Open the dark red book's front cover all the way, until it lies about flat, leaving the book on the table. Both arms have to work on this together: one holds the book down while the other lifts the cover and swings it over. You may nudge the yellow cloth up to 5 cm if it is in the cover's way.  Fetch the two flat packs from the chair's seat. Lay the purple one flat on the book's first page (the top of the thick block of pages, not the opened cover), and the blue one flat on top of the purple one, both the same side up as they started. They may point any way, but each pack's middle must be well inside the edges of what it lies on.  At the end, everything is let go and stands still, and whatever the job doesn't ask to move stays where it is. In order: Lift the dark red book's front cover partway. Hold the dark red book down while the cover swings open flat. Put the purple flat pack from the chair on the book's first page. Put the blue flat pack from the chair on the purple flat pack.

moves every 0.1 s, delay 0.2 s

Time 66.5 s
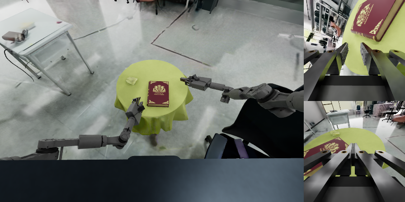C559 R550690415428540557565509576000e600602320 L476693370513546588535581453030e401625278 E500558

R494505499502495501500 L514507497502503503500e503514513
R495505500502495501500 L515506498502504503500
R495505501502495501500 L513507498501504504500
R496504501502496501500e500517501 L511506498501503503500
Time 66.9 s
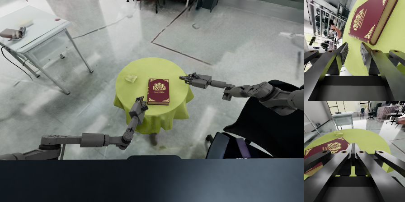C559 R555685413425537554561508579000e607602318 L489689367516545588529583452030e409625279 E500558

R497505500501496502500 L511507498501503503500
R496505498501496502500 L512507498502503504500
R496506499502495501500 L513507498502503503500e506514513
R497505499502495501500 L514507497501504503500e504514515
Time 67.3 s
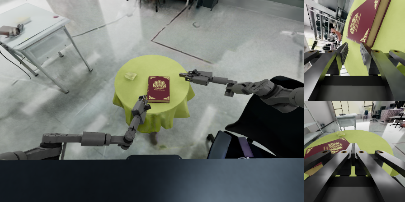C559 R550679412420534550555507583000e605599319 L490683366517544588522585453030e407624281 E500558

R497505499502496501500 L514507499502504504500
R496505499502496502500 L513507498502503504500
R497505499502496502500 L512506497501503503500
R498506499502496501500 L511507498501503503500
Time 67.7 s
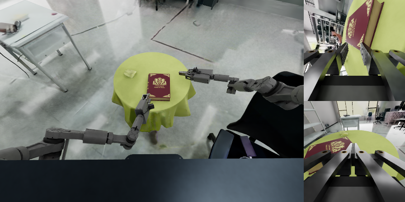C559 R547669413416531545549506587000e606594323 L495674367518543588514588454030e409619286 E500558

R498505498502495501500 L512507498501503504500e506514513
R498505498502495501500 L513507497501503504500e507514516
R498505499502495501500 L514506498502504503500
R498505498502495502500e500519502 L513507498502503503500
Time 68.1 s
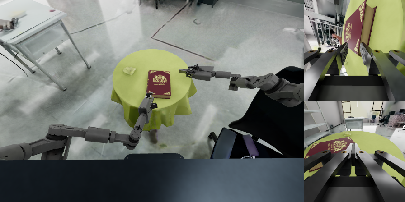C559 R546666411413529540543505590000e607594324 L500671365520543588508589455030e412620288 E500558

R498505498502496502500e499520500 L512507498501503503500
R498506498502496501500 L511506498501503503500e507510511
R498503499 L506504499e505502510
R500503500501499501500 L507503499501502502500
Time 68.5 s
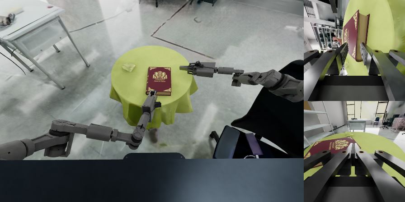C559 R545660413410526534536503593000e608593329 L504666366521543588503590456030e415618292 E500558

R499503498501497501500 L507504499501502502500
R499503498501497500500 L508504498501502502500
R500503499501498500500 L507504498e506500507
R500502498501498501500 L506503499501502502500e506502510
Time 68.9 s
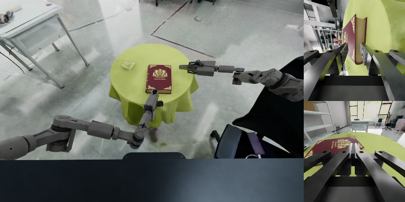C559 R546657409408524532534502594000e610593326 L509664363523542588498590457030e418617295 E500558

R500502499501498501500 L506502500501502502500
R500504500501498501500 L506503499500501501500
R499502499 L505502499501501501500
R500503499501498500500 L505504499501501501500
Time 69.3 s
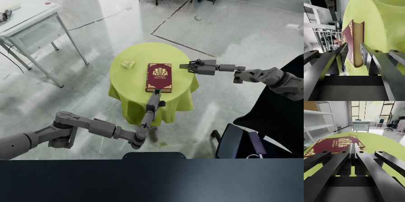C558 R540653405407523529530501595000e605591323 L506661359524542588494591458030e415614293 E500558

L504503499e504497508
R500501500501498501500 L504502499500501501500e504500512
R500502499 L505500500501502502500
R500503500501498501500 L505502500
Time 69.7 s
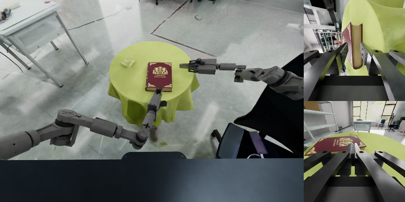C558 R544650408407523528529501596000e608588327 L511657362524542587493591458030e419611299 E500558

R499501499 L504502499500501501500
R500502500 L504504499500501501500
R500501499500499500500e503500502 L504502499501501501500e504497506
R499502499501498501500 L504502499501502501500e504501509
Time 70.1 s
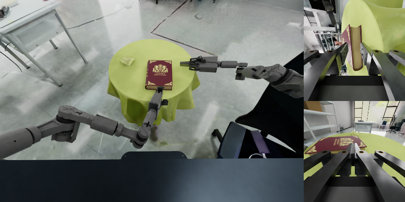C559 R545647411406522525526500597000e610588332 L514654365524542588491591459030e423610304 E500558

L503501500
L501502501
hold
hold
